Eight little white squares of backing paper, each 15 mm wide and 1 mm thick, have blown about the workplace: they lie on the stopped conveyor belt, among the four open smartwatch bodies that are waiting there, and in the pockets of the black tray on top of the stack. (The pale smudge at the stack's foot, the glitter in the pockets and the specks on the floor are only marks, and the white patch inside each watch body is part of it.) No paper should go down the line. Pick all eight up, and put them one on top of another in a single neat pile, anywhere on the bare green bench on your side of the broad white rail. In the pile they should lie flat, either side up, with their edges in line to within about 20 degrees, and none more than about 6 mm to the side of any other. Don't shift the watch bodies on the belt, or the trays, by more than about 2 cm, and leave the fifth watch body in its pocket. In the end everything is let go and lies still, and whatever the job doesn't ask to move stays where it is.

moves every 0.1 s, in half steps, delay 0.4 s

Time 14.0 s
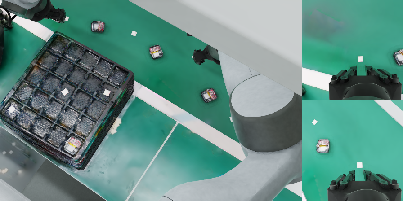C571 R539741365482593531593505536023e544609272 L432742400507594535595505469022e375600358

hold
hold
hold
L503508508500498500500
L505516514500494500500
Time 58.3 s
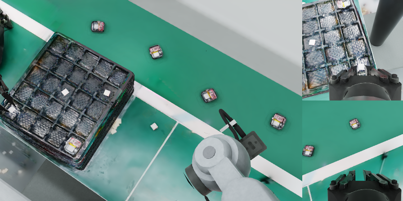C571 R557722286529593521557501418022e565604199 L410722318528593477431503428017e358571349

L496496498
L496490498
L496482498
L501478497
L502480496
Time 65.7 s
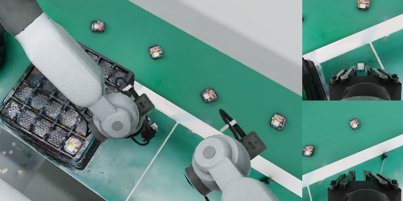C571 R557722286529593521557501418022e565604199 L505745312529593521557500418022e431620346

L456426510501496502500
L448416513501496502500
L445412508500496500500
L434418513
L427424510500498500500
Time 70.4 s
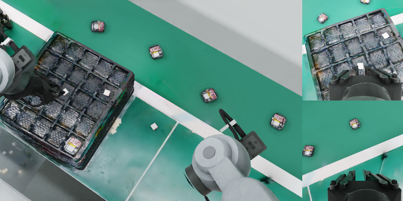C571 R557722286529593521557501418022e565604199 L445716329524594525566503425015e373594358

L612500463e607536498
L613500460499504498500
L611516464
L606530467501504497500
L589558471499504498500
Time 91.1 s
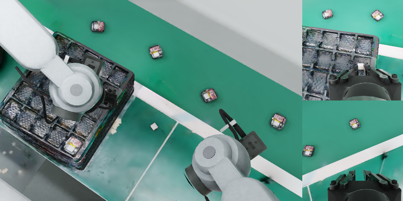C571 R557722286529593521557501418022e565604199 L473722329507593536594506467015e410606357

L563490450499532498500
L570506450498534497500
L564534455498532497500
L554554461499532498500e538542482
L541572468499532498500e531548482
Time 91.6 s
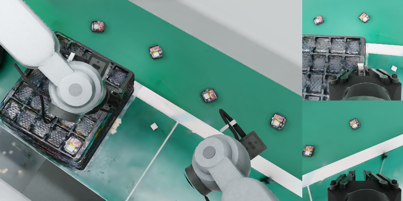C571 R557722286529593521557501418022e565604199 L480714323512594533589504454015e413603356

L539578472499532498500
L527570479500528500500
L522558485499522498500
L513542491500516500500
L510532493500512500500
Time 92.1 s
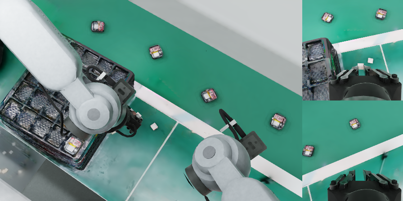C571 R557722286529593521557501418022e565604199 L495725312525593526570501429015e424609352

L510522493500506500500
L505518497
L503508498
hold
hold
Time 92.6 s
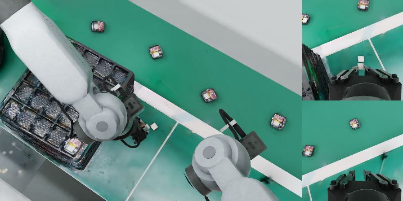C571 R557722286529593521557501418022e565604199 L500737309529593520558500418015e429615348

hold
L507508507
L516516513
L520520515
L519520514
L514516510
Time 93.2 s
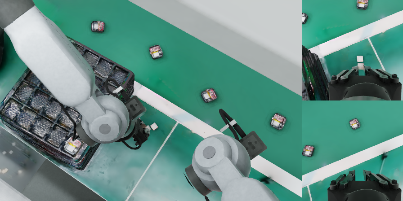C571 R557722286529593521557501418022e565604199 L501739308529593521557500418015e430616347

L511512505
L507510503
L503508501
L502506499
L501502497
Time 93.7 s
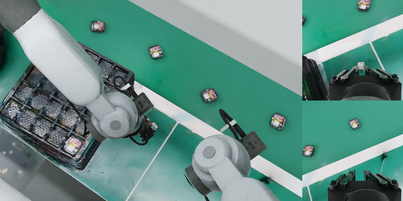C571 R557722286529593521557501418022e565604199 L505743312529593521558500418015e431618346

hold
hold
L501500497499502498509
L501500497499502498509
L498500501500500500506
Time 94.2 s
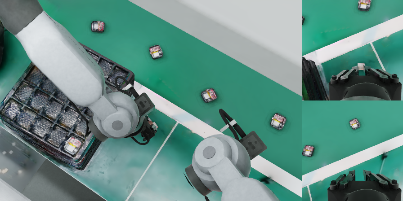C571 R557722286529593521557501418022e565604199 L505744312529593521558500418015e432619346

hold
hold
hold
hold
L500492500
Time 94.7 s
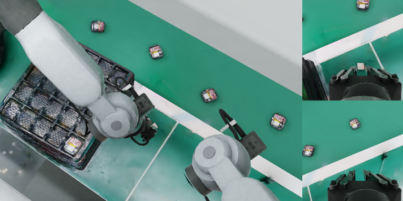C571 R557722286529593521557501418022e565604199 L505744311529593520557500418022e432619346

L498484501
L495474496
L492468491
L484450484
L478436481
L479438480
L481446479
L484460484
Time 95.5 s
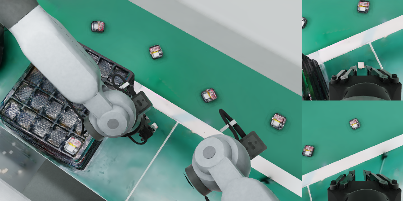C571 R557722286529593521557501418022e565604199 L504739311529593521557500418022e430615347

L489470488
L494484494e489502505
L499494498e492508503
hold
hold
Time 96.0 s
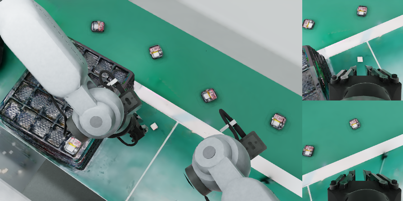C571 R557722286529593521557501418022e565604199 L499726307529593520557500418022e427608350

hold
hold
hold
hold
hold
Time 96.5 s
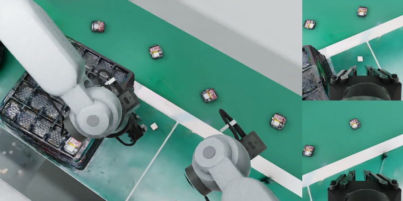C571 R557722286529593521557501418022e565604199 L498724307530593520557500418022e426608351

hold
hold
hold
hold
hold
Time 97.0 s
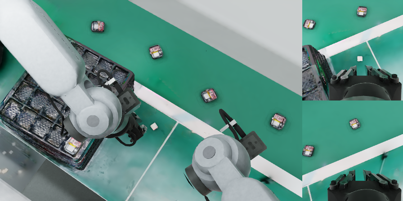C571 R557722286529593521557501418022e565604199 L498724307530593520557500418022e426608351

hold
hold
hold
hold
hold
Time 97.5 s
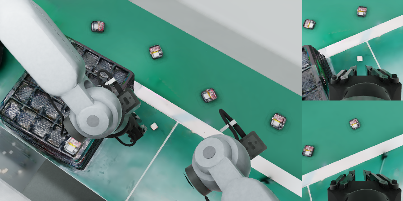C571 R557722286529593521557501418022e565604199 L498724307530593520557500418022e426608351

done
